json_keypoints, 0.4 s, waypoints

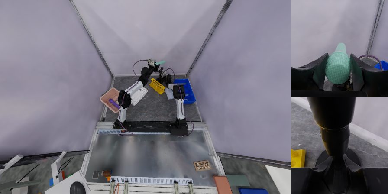R 646 -144 58, 79 57 -21, 59 -81 0, 16. L 533 -74 397, 78 -56 29, -58 -81 -3, 45. Camera -164 12 955, 49 4 -87, 1 -100 -4
{"right": {"points": [550.9, -213.0, 82.2, 635.4, -129.5, 57.6, 656.7, -158.9, 57.5]}, "left": {"points": [439.6, -6.8, 363.0, 513.9, -100.7, 396.4, 551.4, -48.1, 398.3]}}

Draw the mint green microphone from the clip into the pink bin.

{"right": {"points": [550.6, -215.7, 82.4, 629.6, -124.2, 58.6, 662.2, -169.4, 58.2]}, "left": {"points": [424.1, 11.1, 368.5, 516.0, -60.0, 400.1, 527.0, -43.3, 399.7]}}
